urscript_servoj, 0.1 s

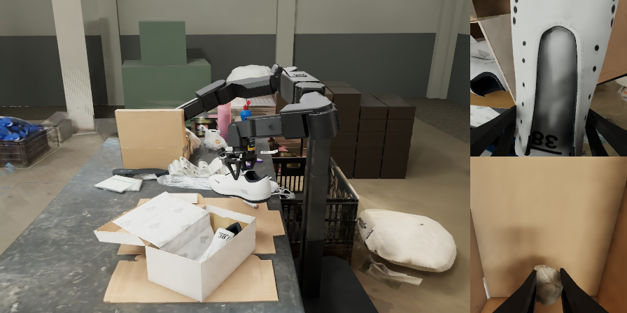R joints -75 27 101 -43 -102 -21 60, 611 -308 70, 10 -2 -99, -11 -99 1, 23. L joints 91 -81 -104 114 73 -8 -89, 304 427 216, -4 27 -96, -68 -71 -17, 71. Camera 484 1844 811, -10 -93 -34, -99 11 0
servoj([-1.3049, 0.4748, 1.7602, -0.7522, -1.7816, -0.3748, 1.0535]) # right
rq_move(196) # right
servoj([1.5881, -1.4218, -1.8077, 1.9874, 1.2739, -0.1411, -1.5523]) # left
rq_move(74) # left

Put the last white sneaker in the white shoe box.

servoj([-1.2335, 0.3978, 1.7528, -0.5925, -1.7868, -0.2966, 1.0243]) # right
rq_move(209) # right
servoj([1.6182, -1.4712, -1.7905, 1.9086, 1.2027, -0.3611, -1.5076]) # left
rq_move(178) # left
